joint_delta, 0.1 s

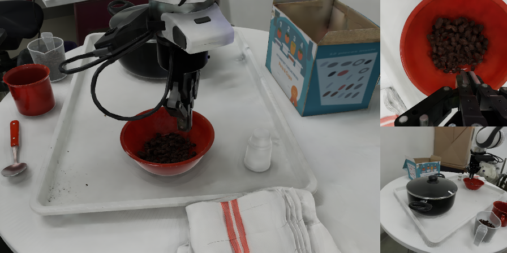R joints -36 49 20 -95 -25 141 17, 646 -206 79, 0 0 -100, 36 93 0, 7. Camera 621 -675 442, 6 78 -62, 100 -7 0

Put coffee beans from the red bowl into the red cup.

R497486502488507494489493
